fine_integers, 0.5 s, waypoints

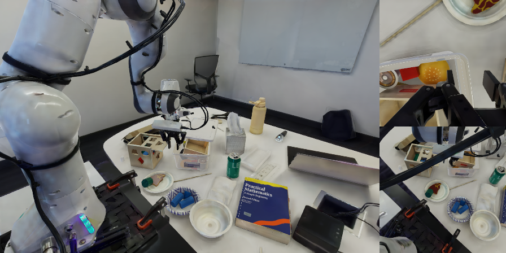R 488 172 136, -1 -1 -100, -48 88 0, 42. Camera -16 -470 649, 63 65 -44, 71 -70 -2
48765,17208,13625,7737,-30306,86,4244

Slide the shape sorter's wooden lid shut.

49770,17726,12885,7817,-30404,-47,4179
